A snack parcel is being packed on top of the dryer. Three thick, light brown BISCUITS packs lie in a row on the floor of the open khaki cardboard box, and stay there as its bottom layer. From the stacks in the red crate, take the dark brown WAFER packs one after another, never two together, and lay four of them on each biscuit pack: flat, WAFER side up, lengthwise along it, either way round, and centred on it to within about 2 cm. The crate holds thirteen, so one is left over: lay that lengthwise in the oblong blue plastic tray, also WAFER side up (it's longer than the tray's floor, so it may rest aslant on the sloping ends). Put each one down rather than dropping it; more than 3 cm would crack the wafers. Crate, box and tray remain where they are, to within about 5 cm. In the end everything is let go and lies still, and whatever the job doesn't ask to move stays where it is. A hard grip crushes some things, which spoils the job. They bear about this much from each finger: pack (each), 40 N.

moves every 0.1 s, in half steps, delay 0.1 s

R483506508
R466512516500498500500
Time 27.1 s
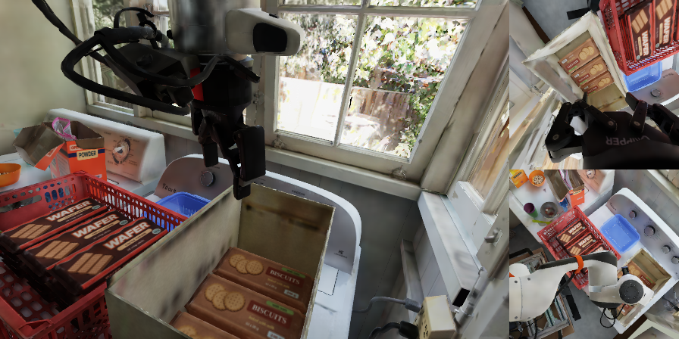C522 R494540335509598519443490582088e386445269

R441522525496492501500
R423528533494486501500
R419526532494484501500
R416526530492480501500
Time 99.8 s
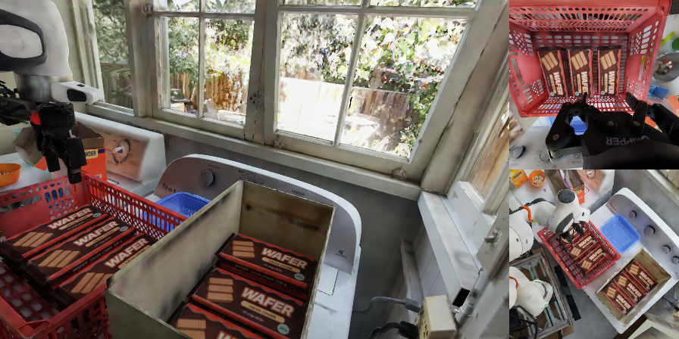C522 R400571382500600500414500550088e383444282

R472566513500486500500
R478572513500490500500
R482580514500492498500
R487572510500494498500
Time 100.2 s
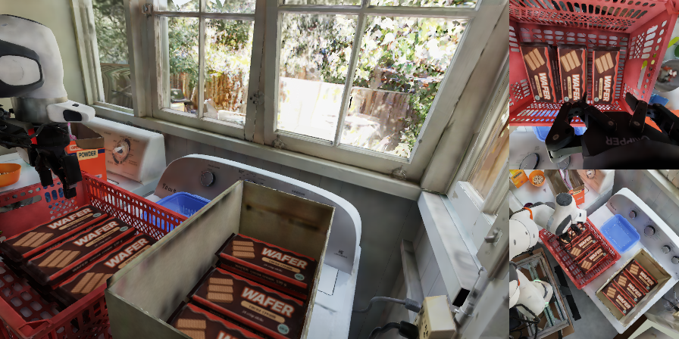C522 R395582383499600500411499545088e386445289

R491566509
R495558509
R499548510
R499542510
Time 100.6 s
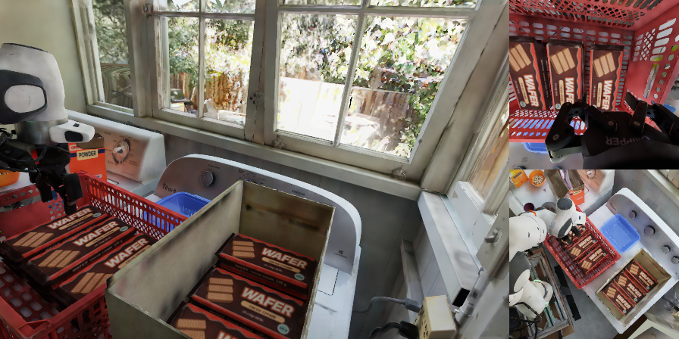C522 R393592383498600500410498543088e389447298

R501534508
R505522509
R507516509
R509514509
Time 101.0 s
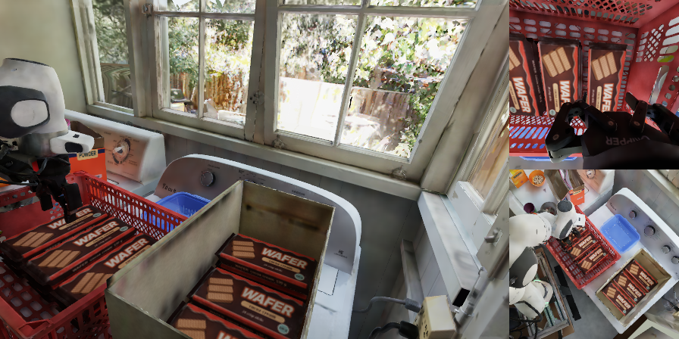C522 R392598383498600499410498543088e392448303

R509514509
R511516509
R511518509
R513514510
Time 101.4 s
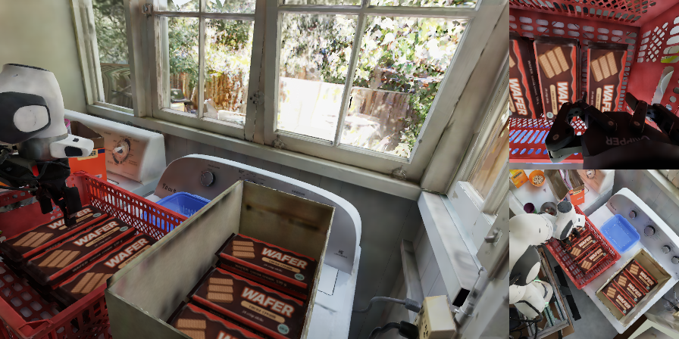C522 R392600383498600500410498543088e393449305

R513508510
R511502509
R511498509
R511496511
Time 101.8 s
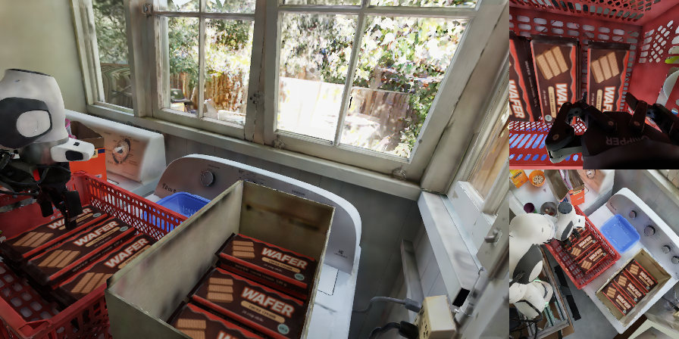C522 R392602383498600499410498543088e393450307

R511496509
R507498507
R503500504
hold
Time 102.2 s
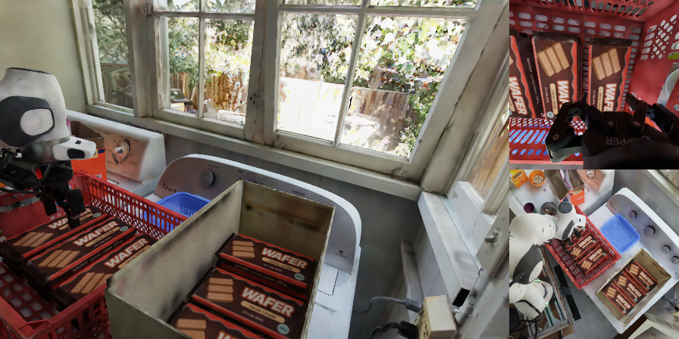C522 R393601384500600500410499543088e394450307

hold
hold
hold
hold
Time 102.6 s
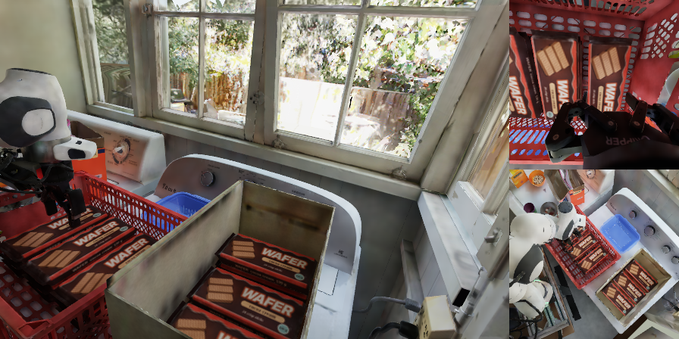C522 R393602385500600500410499543088e394450308

hold
R500504500498502500500
R498510500498504500500
R498518500
R498524500
R498524502
R498522504
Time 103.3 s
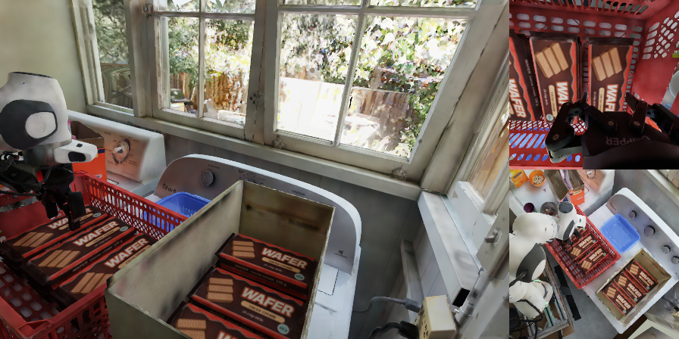C522 R394604384500600499411501545088e395451309

R495518505
R496512503
R494508503
R494504503
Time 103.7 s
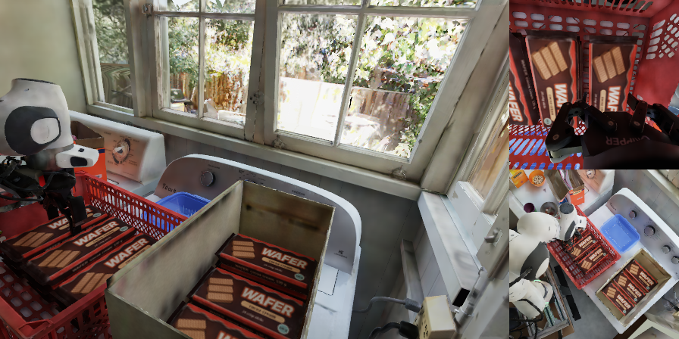C522 R394606384500600498411501545088e396452312

R493504505
R495502505
R495504505
R496504503
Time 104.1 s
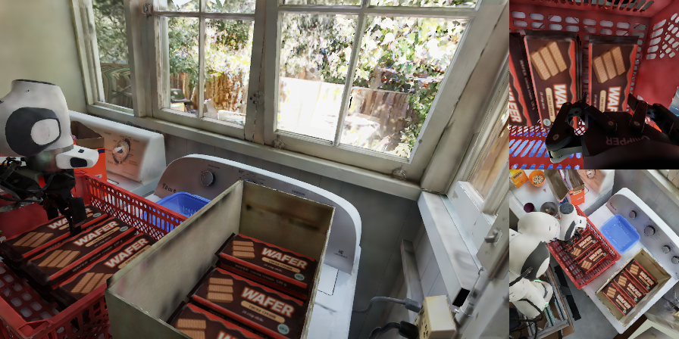C522 R394607384500600498411501545088e396452312

R496502503504500500460
R494500503504500500460
R494480503504500500460
R496462500502500500460
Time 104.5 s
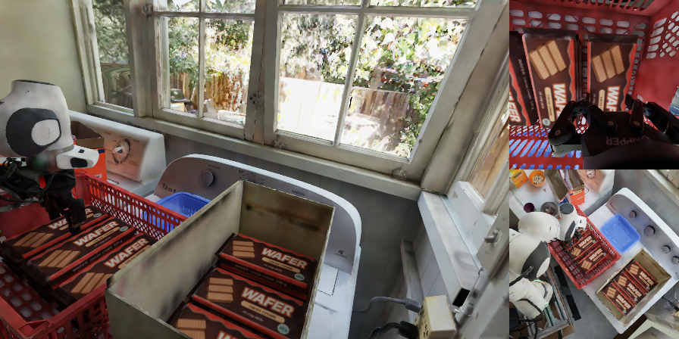C522 R394607384500600499411500545076e396452312

R498420498502500500460
R502382496502500500460
R520348484500506498490
R537330474500512498490
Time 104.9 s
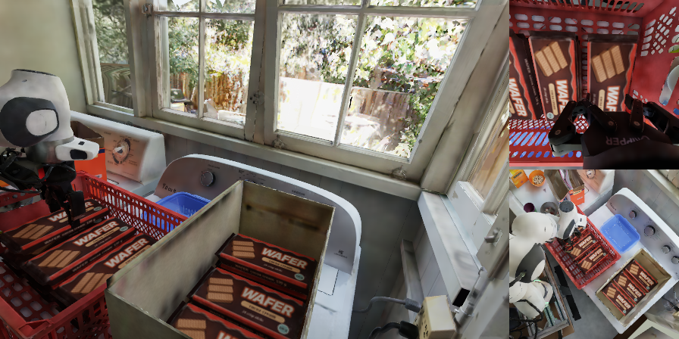C522 R394600386499600499412500547076e393450306

R564334457500526498490
R583346446502536500490
R605370436502544500490
R613390429502550502490
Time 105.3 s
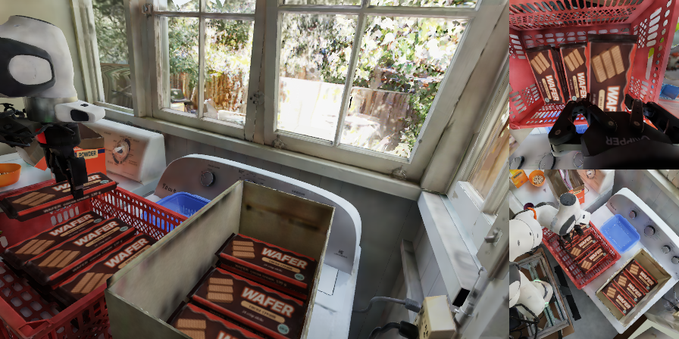C522 R403578383501600499419501559075e386445288

R605418430500548502490
R588438436500544504490
R576450443501538504490
R548464457501528504490
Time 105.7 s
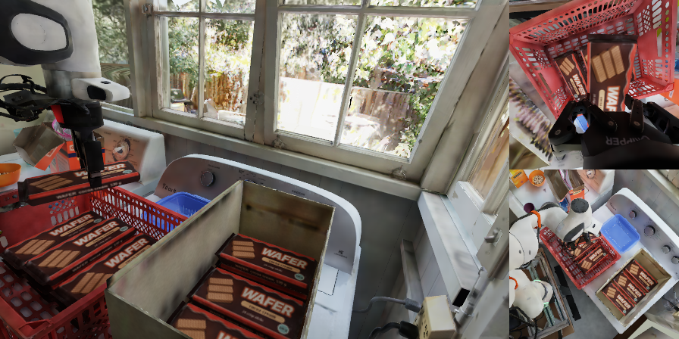C522 R421565375501600499435501576075e383444277

R549468460502528502490
R553468458500530502490
R566466454500532502490
R555470460500526502490
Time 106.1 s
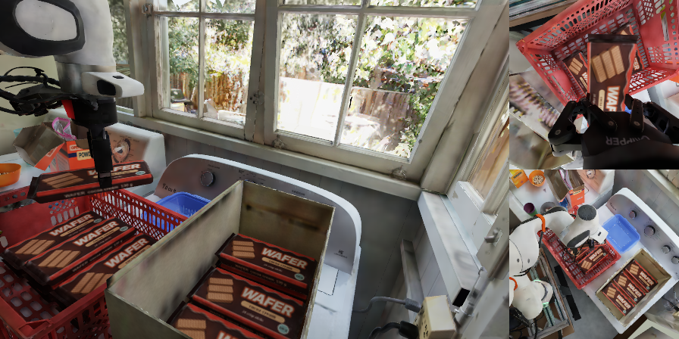C522 R431562370501600500447501585075e382444274

R561468463500526502490
R565468462500528502490
R576466459498530502490
R563472465498524500490
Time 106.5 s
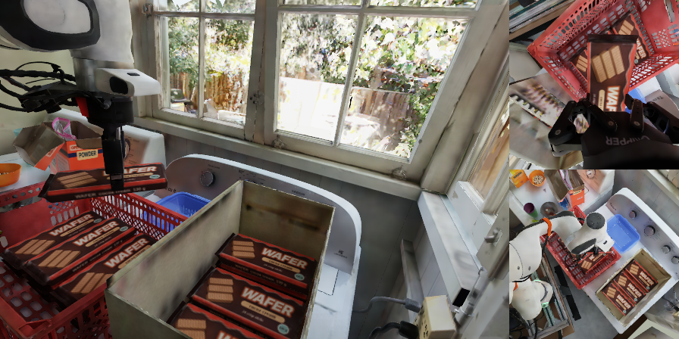C522 R441559365500600501460500592075e381444273

R565474466498526500490
R567476466498528502490
R577476461498530502490
R564480470498524502490
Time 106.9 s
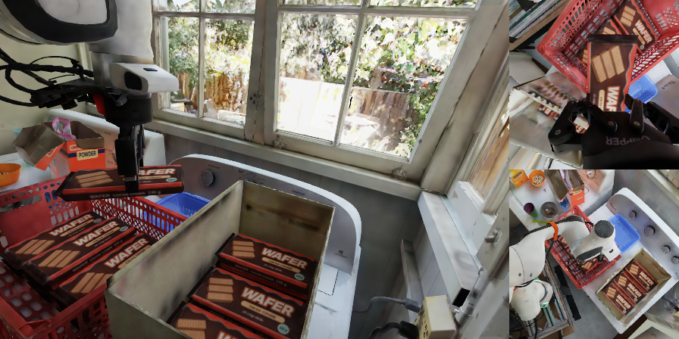C522 R451557360501600501474499597075e382444273

R568484470498526502490
R570486468498528504490
R579486465498530504490
R566488472498524504490
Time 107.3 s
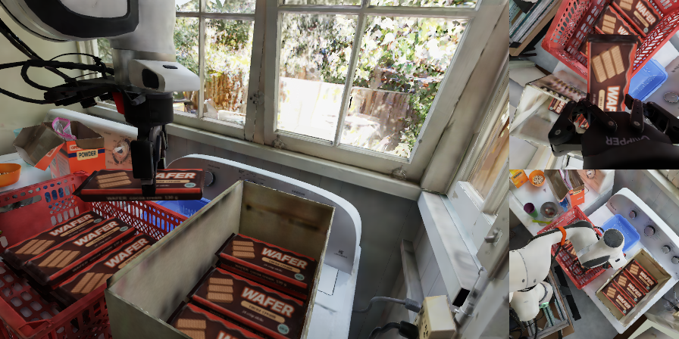C522 R462555355501600501488499599075e384444275

R570488472498524504490
R572488471498528504490
R581488468498530504490
R566490472498524504490
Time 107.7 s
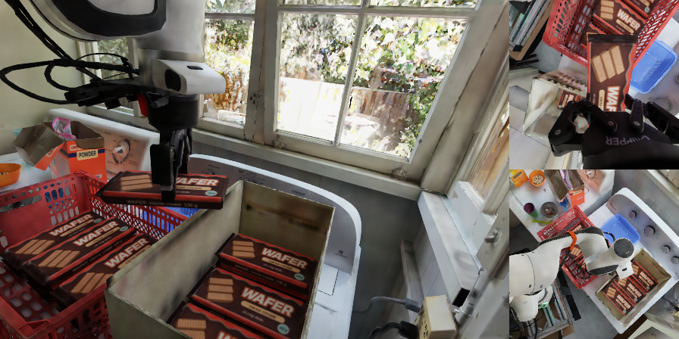C522 R473554351501600501502499600075e387444277

R568490472498524504490
R572492473498528504490
R581490468498530504490
R566492474498524504490
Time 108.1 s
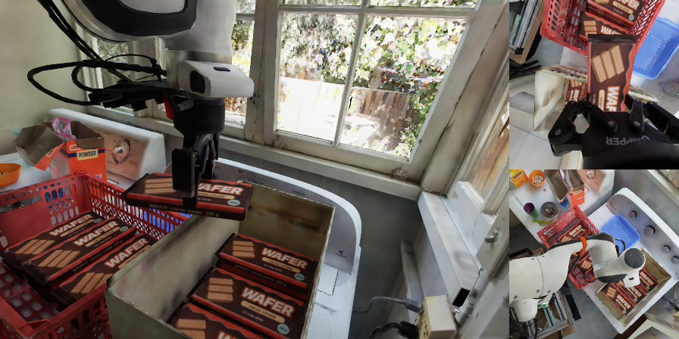C522 R484553346501600501516499599075e392444280

R570494472498524504490
R574494473498526504490
R576494471498528504490
R565494476498524504490
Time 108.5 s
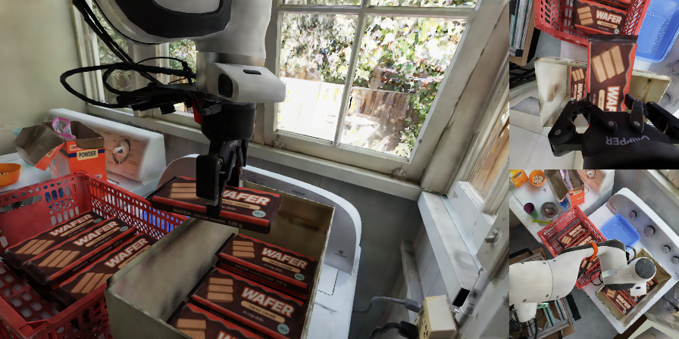C522 R495553341501600501530499596075e397445283

R557496479498516504490
R548496484498512504490
R540496487498508504490
R534496488500506504490
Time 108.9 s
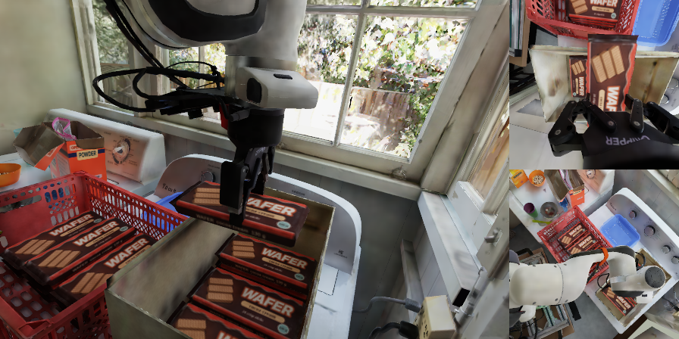C522 R504553337501600500538499592075e403446285

R527496491
R521496494
R512500497
R508506499
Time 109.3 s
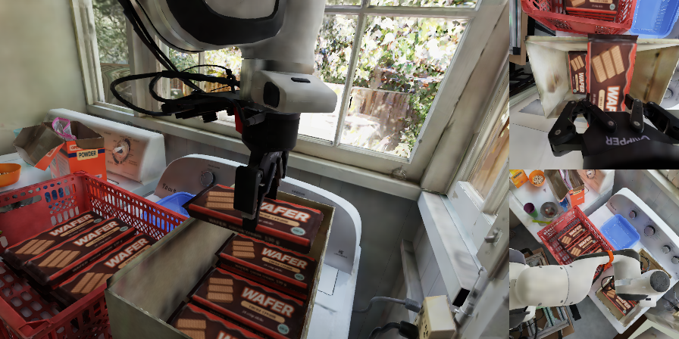C522 R509554336502600500541499591075e406447287

R504510499
R504512499
R504508500
R506502503
